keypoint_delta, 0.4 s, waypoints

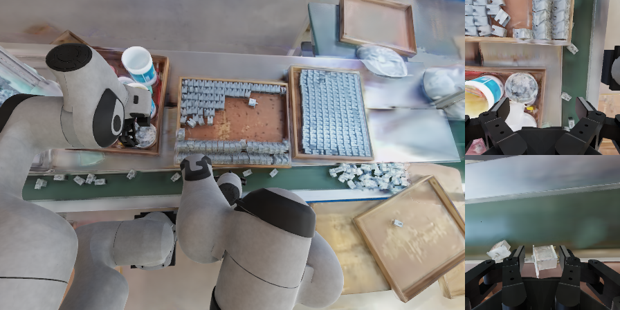R 85 911 125, 12 95 28, -99 10 8, 44. L -238 645 241, 0 100 0, 4 0 -100, 85. Camera 960, 10 96 24, 99 -10 0

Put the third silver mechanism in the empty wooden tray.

R551411505403519447488499459
